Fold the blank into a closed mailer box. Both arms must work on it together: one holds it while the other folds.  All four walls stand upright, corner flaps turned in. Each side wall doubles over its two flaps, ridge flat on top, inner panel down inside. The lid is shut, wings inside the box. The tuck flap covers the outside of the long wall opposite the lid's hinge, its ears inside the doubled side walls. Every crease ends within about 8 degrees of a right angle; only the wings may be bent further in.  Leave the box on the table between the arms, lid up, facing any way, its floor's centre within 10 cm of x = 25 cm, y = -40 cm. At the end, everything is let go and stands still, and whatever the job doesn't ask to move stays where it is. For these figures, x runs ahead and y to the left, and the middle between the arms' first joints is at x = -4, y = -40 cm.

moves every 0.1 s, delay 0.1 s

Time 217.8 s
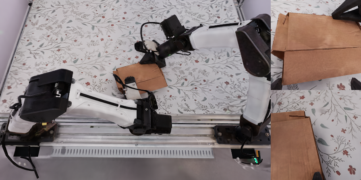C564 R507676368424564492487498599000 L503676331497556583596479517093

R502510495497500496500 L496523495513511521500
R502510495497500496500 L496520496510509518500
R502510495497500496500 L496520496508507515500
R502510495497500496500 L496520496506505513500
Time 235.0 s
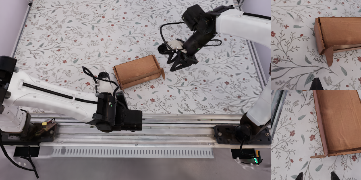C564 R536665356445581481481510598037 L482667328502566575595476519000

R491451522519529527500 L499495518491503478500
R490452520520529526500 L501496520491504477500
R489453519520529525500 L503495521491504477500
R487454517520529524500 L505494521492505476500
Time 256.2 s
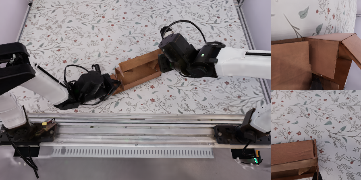C564 R528656363476569568594499534000 L486683349563552558548416524000

L508486504504500494500
L506489503503500495500
L505492502502500496500
L503496501
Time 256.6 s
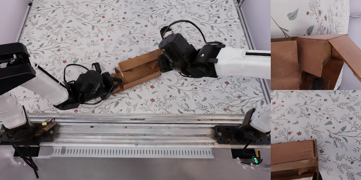C564 R528656363476569568594499534000 L488680350565547560544413521000

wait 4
L499498499
L498495499
L498490499
L498485499
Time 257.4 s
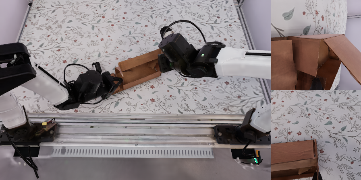C564 R528656363476569568594499534000 L488679350565546560543412521000

L499479499
L500477500
L504480496
L508482493
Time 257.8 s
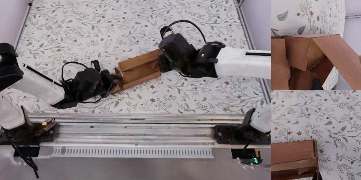C564 R528656363476569568594499534000 L488674350566545560542412520000

L510486488
L510489486
L508494487
L508496488
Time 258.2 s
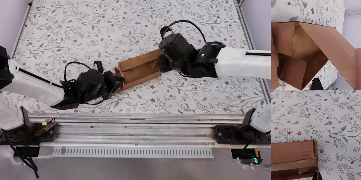C564 R528656363476569568594499534000 L491672345567546559544412519000

L507498491
L505501494
L503506499
L501508502
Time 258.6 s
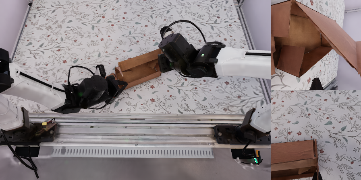C564 R528656363476569568594499534000 L494672341567546559544412519000

L501506503
L502503503
L502502503
L501503502
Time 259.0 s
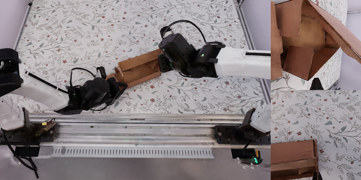C564 R528656363476569568594499534000 L494675342565547559545413520000

L500503501
L499504501
L498505501
L497506500
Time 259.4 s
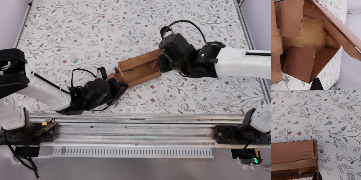C564 R528656363476569568594499534000 L494676342566546560544412520000

L496507500
L495507499
L495506499
L495505499
